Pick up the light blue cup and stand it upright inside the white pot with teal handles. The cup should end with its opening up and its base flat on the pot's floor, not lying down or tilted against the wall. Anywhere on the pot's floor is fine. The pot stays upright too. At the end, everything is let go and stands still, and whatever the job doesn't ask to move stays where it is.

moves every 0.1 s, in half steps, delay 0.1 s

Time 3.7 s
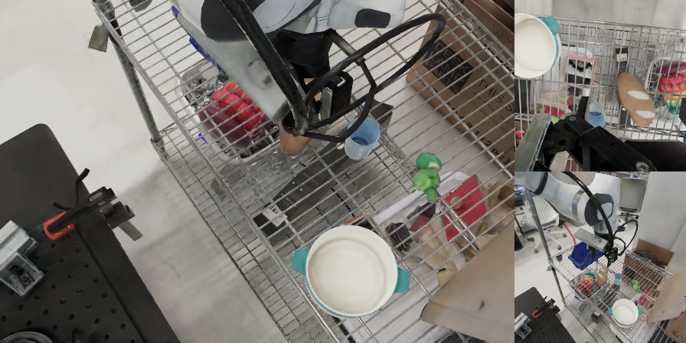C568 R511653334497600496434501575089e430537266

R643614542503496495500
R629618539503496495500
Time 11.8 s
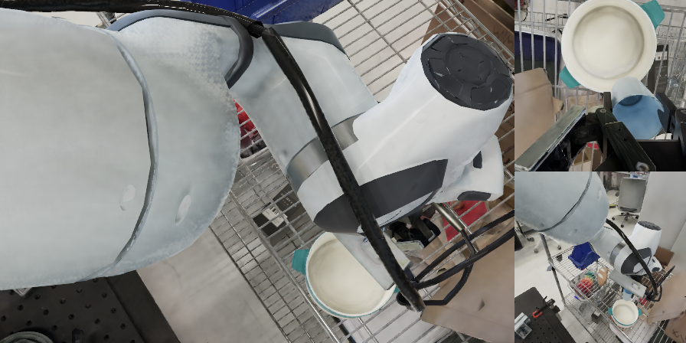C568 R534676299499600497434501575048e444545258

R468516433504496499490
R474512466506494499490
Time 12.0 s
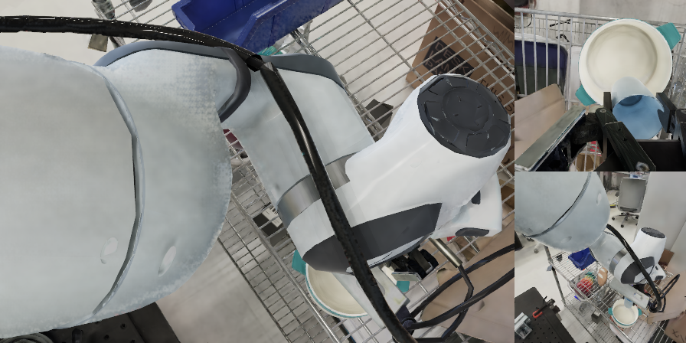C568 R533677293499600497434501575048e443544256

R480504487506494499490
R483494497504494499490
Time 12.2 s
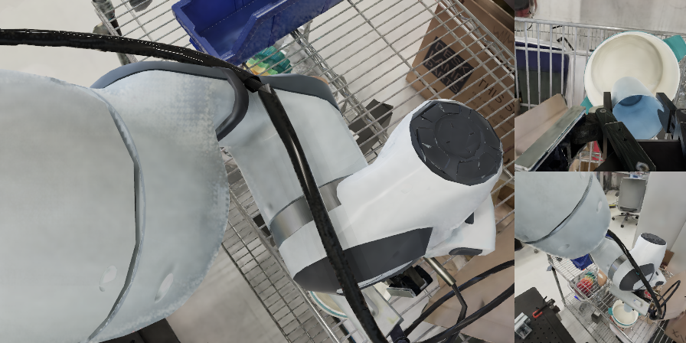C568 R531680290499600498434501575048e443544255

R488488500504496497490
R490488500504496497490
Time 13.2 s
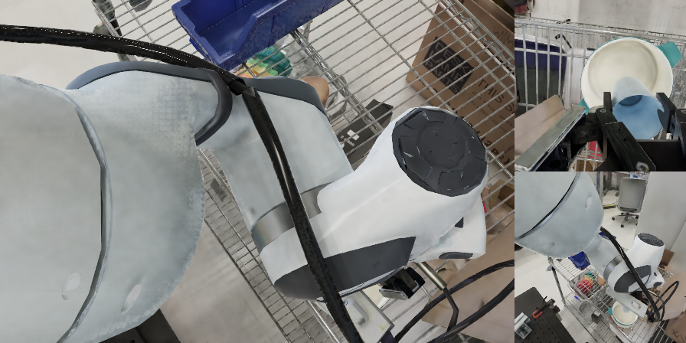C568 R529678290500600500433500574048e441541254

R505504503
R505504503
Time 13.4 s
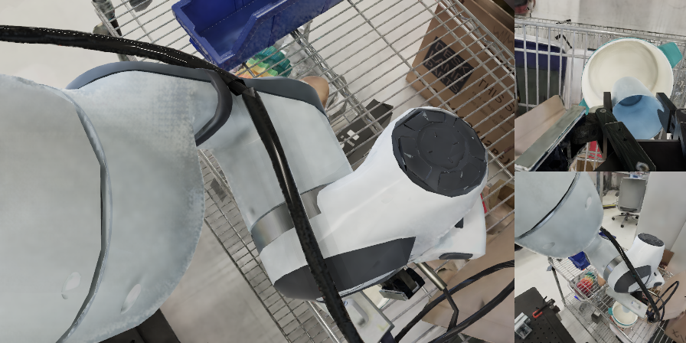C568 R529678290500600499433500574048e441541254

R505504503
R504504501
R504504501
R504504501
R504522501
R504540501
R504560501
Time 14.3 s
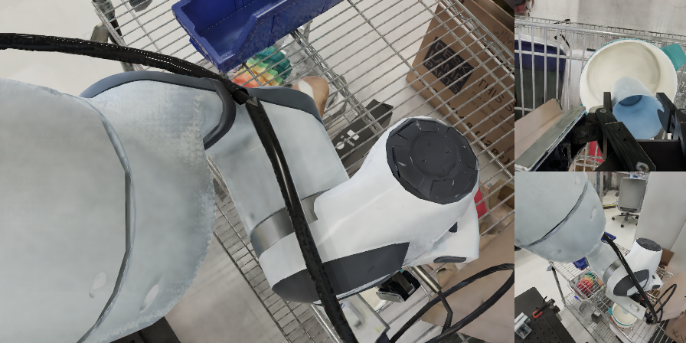C568 R529683290500600500433500574048e443543255

R507546503
R511536504
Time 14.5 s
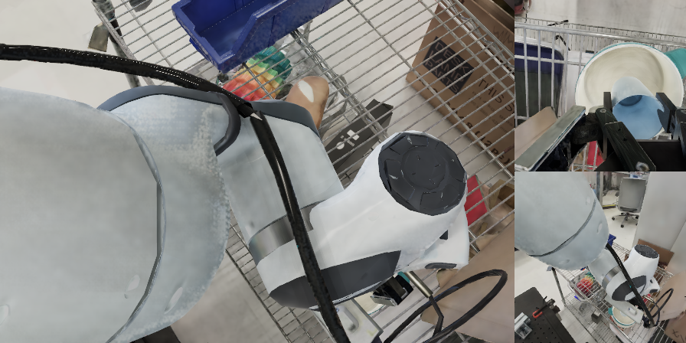C568 R528689290499600500433500574048e446546256

R513528504
R511524502
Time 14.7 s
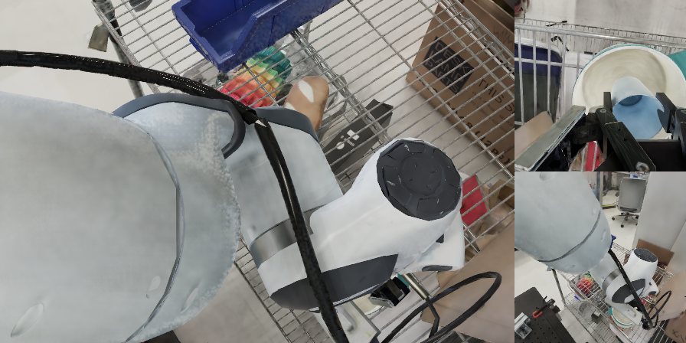C568 R528691290499600500433499574048e447548256

R511524502
R509522503
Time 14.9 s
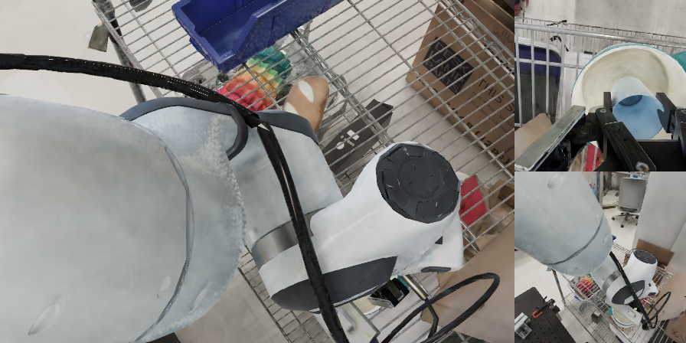C568 R528693290499600500433499574048e448549257

R509520503
R509520503
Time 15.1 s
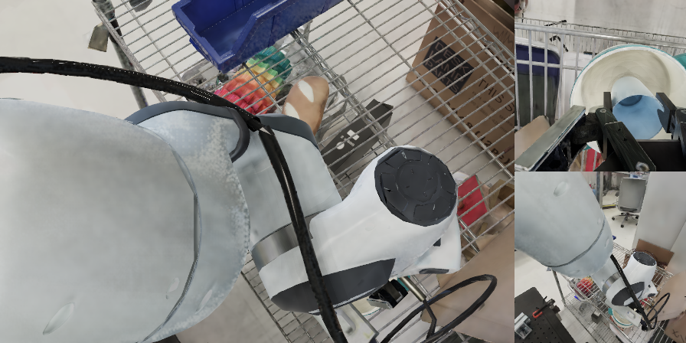C568 R528695290499600500433499574048e449550257

R509520503
R509516503
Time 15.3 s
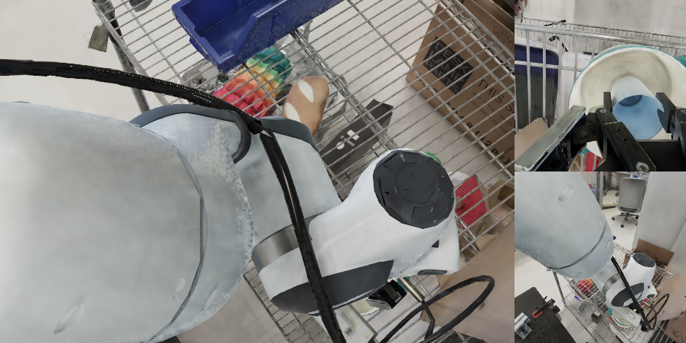C568 R528696290499600500433499574048e449550257

R511512502
R511506502
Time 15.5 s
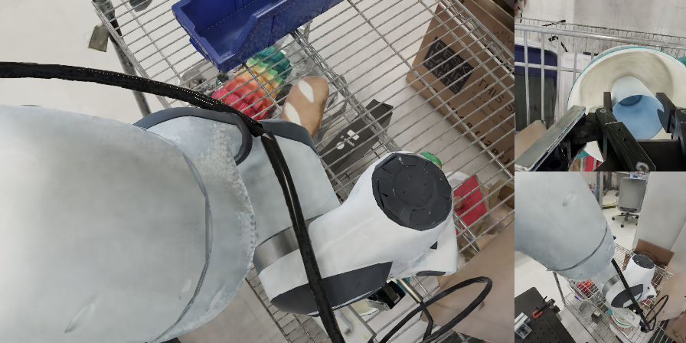C568 R528697290499600500433499574048e450551257

R509504503
R506504501
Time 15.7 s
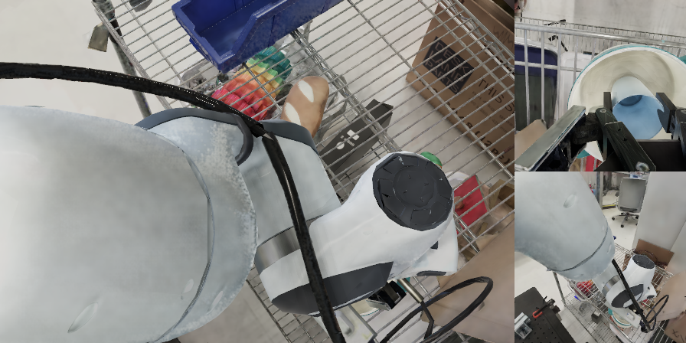C568 R529697290499600500433499574048e450551257

R506504501
R506504501
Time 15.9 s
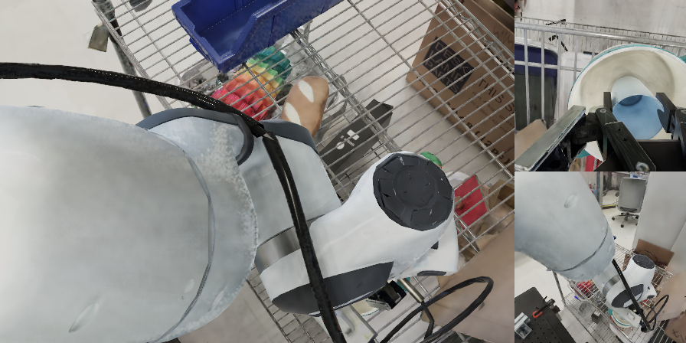C568 R529697290499600500433499574048e450551257

R504504501
R502504500
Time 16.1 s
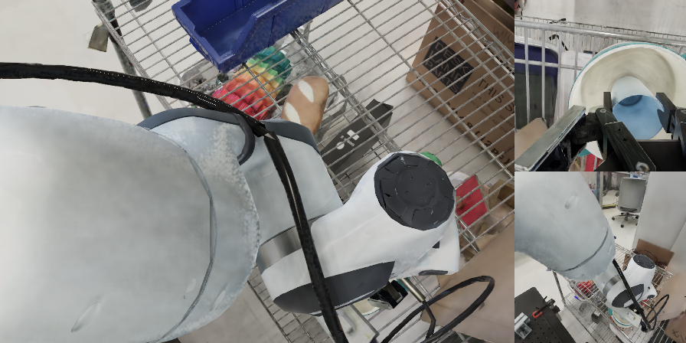C568 R529697290499600500432499574048e450552257

hold
R500504498
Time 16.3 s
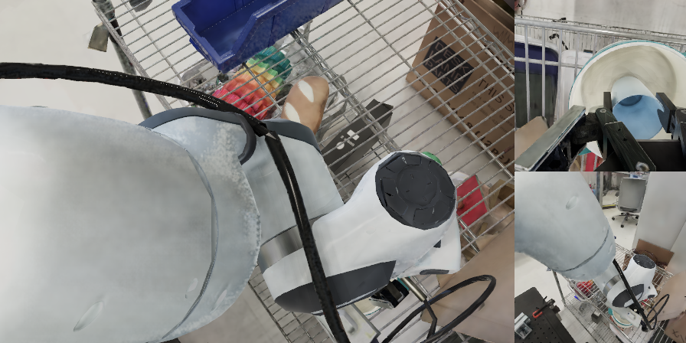C568 R530697290500600500432499574048e450552257

R500504498
R498502498
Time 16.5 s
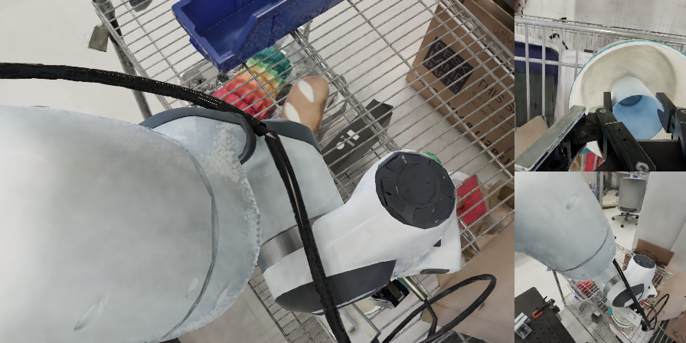C568 R530697291500600500432500573048e450552257

R498502498
R497502496
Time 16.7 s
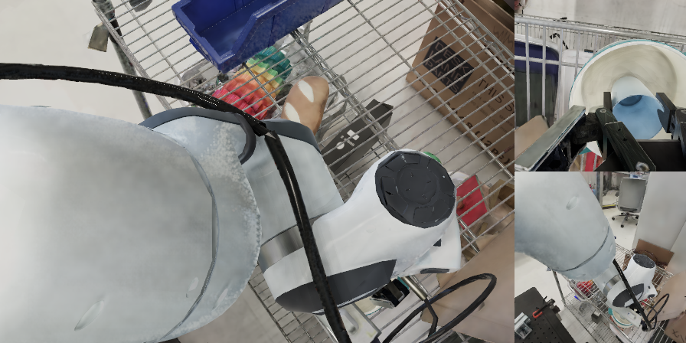C568 R530697291500600500432500573048e450552258

R497502496
R497502496
R498502498498500500522
R498502498498500500522
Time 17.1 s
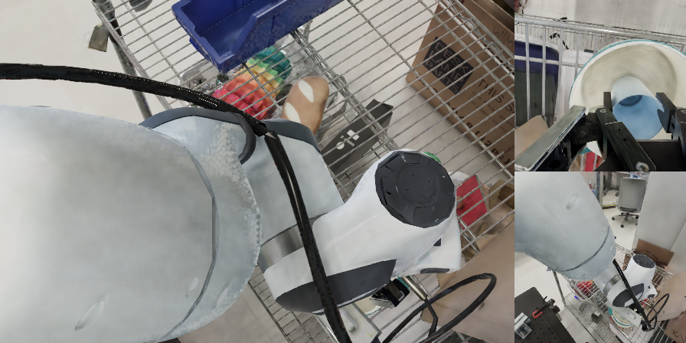C568 R530697291500600500432500573048e450552258

R498502498498500500522
R500498500498502500515
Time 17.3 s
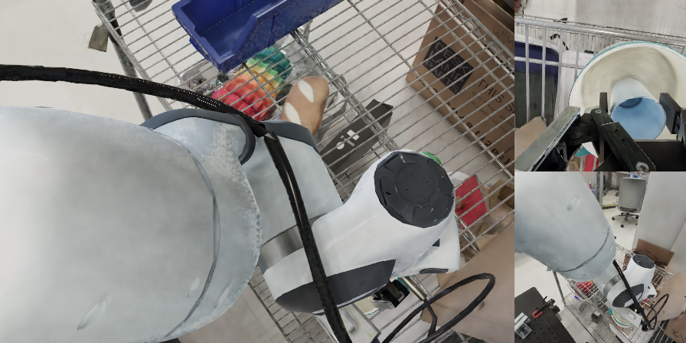C568 R529699290499600499431500573063e451552258

R505470503500502500506
R505444505
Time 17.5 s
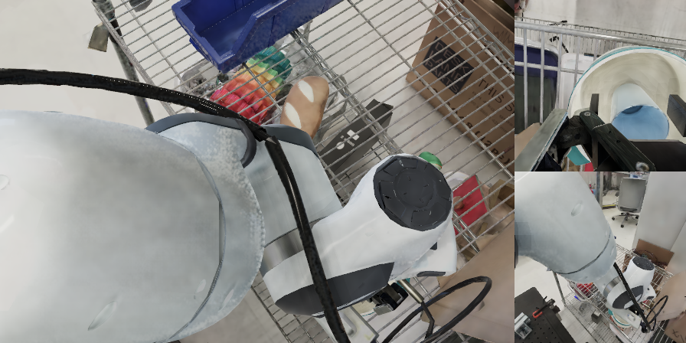C568 R529699290499600499431500573070e451553258

R503410504
R496382503
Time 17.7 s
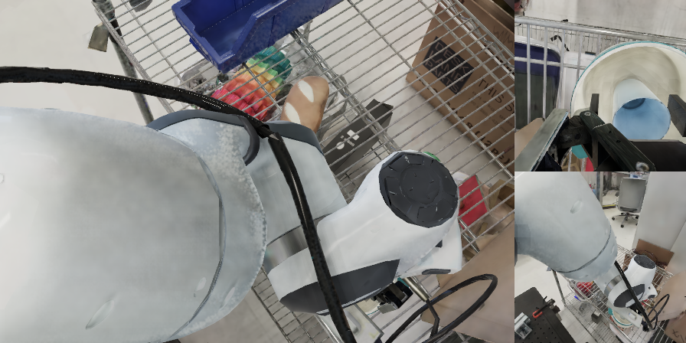C568 R531696290499600499431500573069e450552258

R490362504502502500519
R487352504502502500519
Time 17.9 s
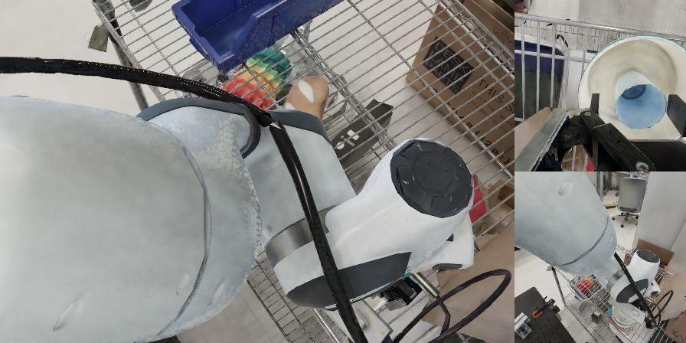C568 R532689290499600498431501573072e447548257

R480370503502502500517
R474392504502502502508
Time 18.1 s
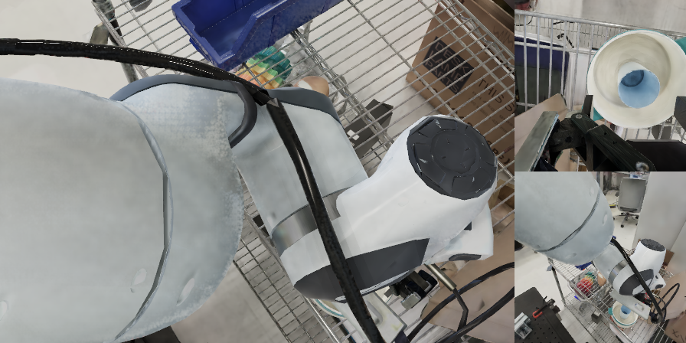C568 R533681290500600498431501573085e444545256

R470430505
R468462505
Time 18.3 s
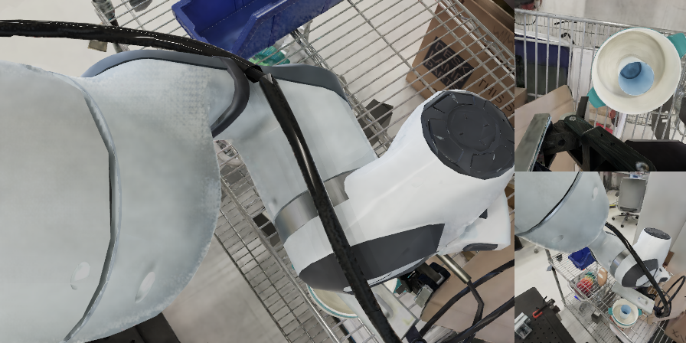C568 R533673290500600497431502573089e441542255

R468482505
R470490505
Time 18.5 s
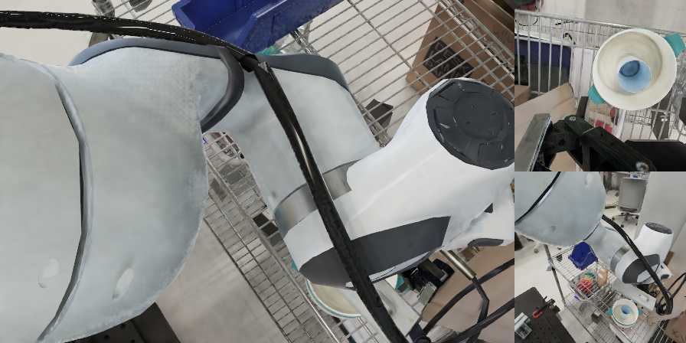C568 R533671290500600497431502573089e440540254

R472490505
R477486506
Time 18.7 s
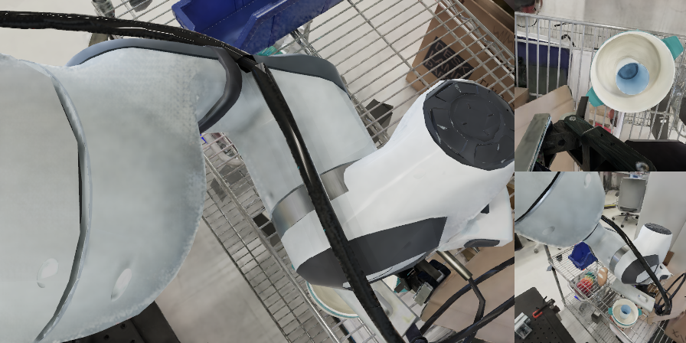C568 R531672290499600497431501573089e440540254

R484486503
R492488501
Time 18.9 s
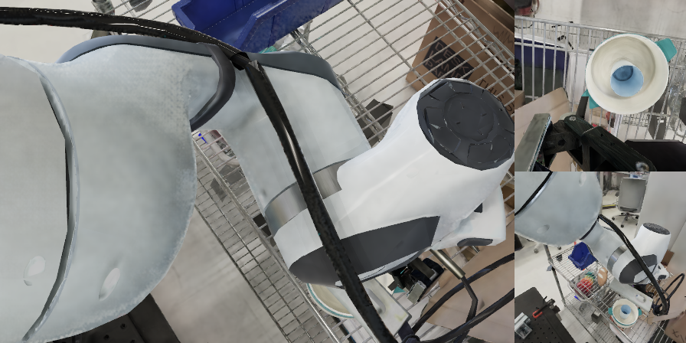C568 R530671291499600498432501573089e439539254

R498494498
hold
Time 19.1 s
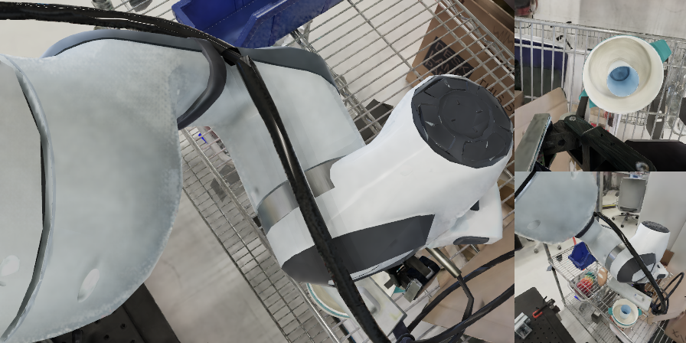C568 R529669291499600499432500573089e437538254

R506504499
R506506501
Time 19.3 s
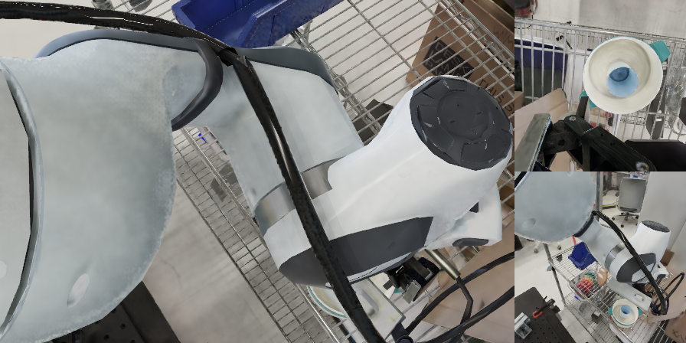C568 R529669290499600499432500574089e437538253

R507506503
R507506503
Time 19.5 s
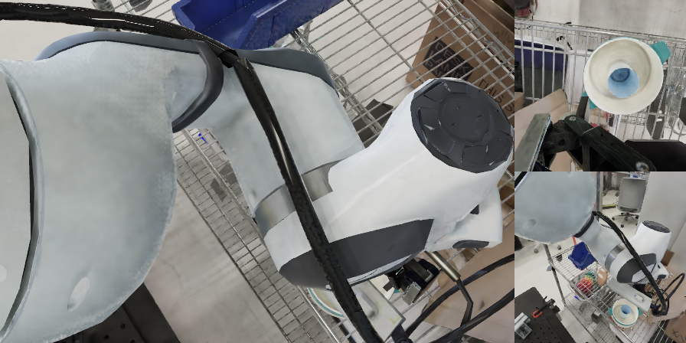C568 R529669290499600499432500574089e437538253

R507506503
R507506503
R507506503
R504506501
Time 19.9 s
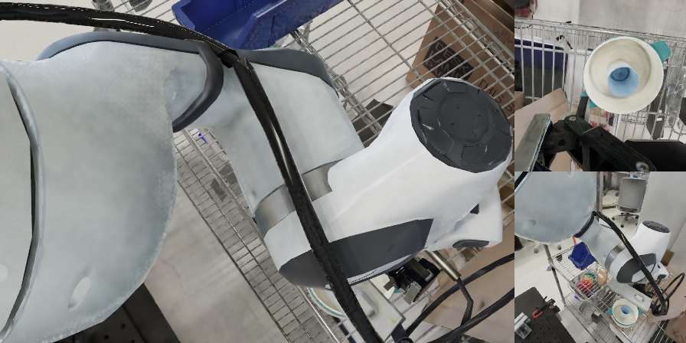C568 R529669290499600499432500574089e437538253

R504504501
R504500501
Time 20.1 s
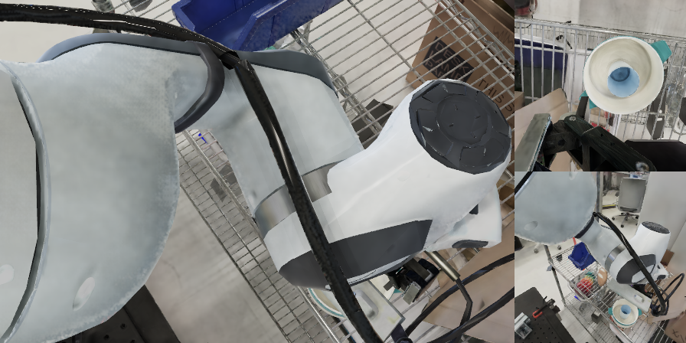C568 R529670290499600499432500574089e438538253

R504498501
R504498501
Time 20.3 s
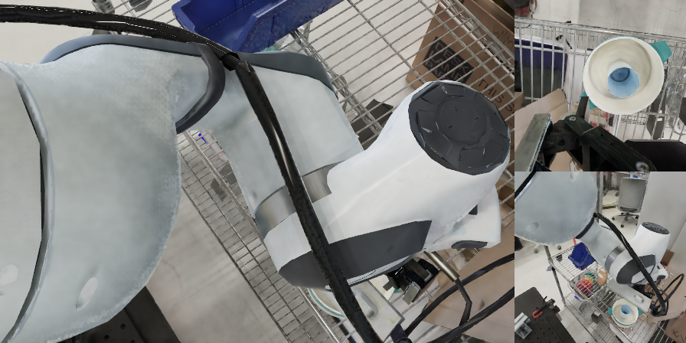C568 R529670290499600499432500574089e438538253

R504498501
hold
hold
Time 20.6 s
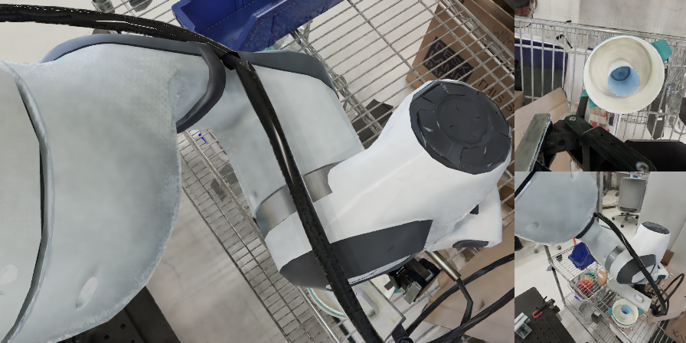C568 R529670290499600499432500574089e438538253

hold
hold
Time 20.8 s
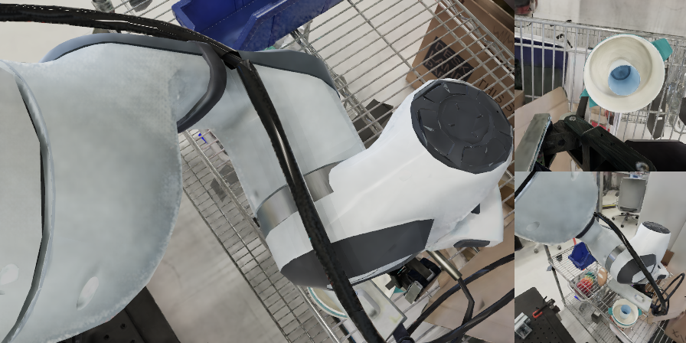C568 R530670291499600499432500574089e438538253

hold
hold
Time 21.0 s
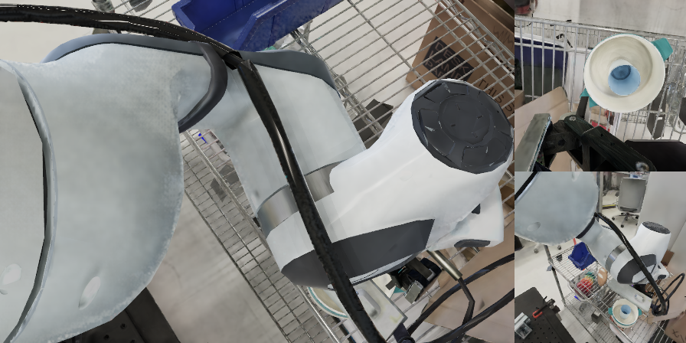C568 R530670291499600499432500574089e438538254

hold
hold
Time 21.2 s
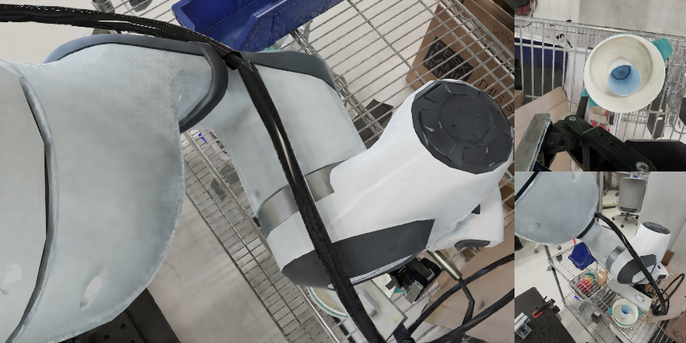C568 R530670291499600499432500574089e438538254

hold
hold
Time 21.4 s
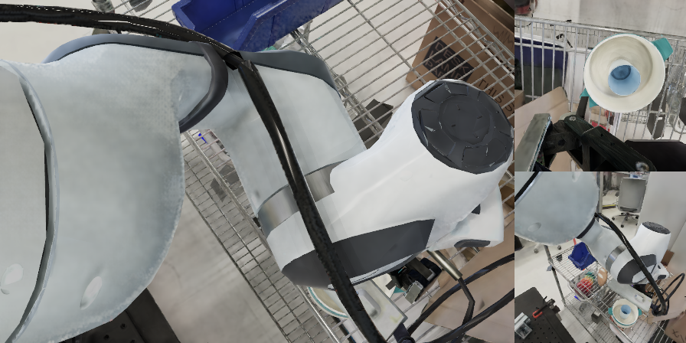C568 R530670291499600499432500574089e438538254

hold
hold
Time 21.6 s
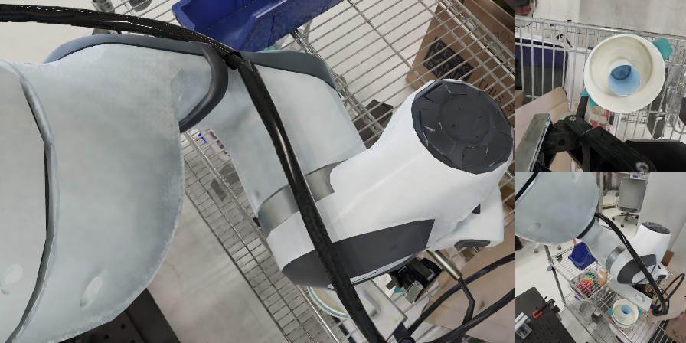C568 R530670291499600499432500574089e438538254

hold
hold
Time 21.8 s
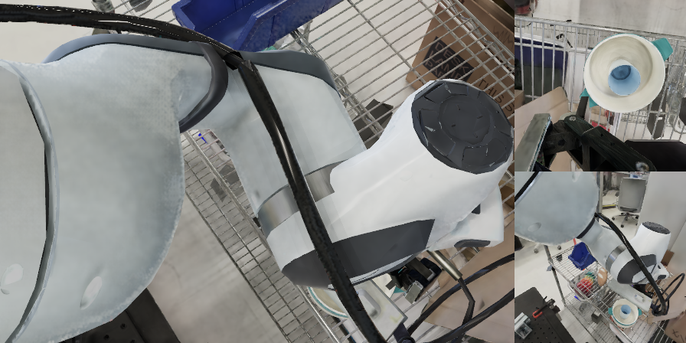C568 R530670291499600499432500574089e438538254

done
